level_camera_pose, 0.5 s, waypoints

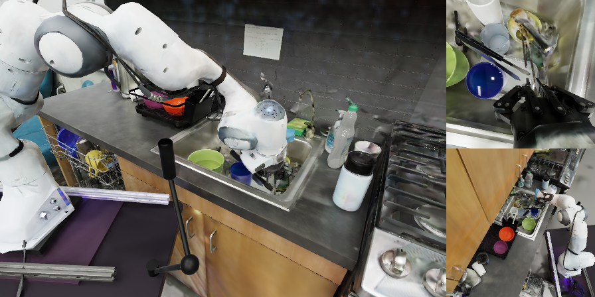R 173 542 643, 18 91 37, 95 -6 -32, 21. Camera 644, 1 54 84, 100 -1 0
R543636411518591537595494468021

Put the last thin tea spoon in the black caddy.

R542637416511587547594506466021
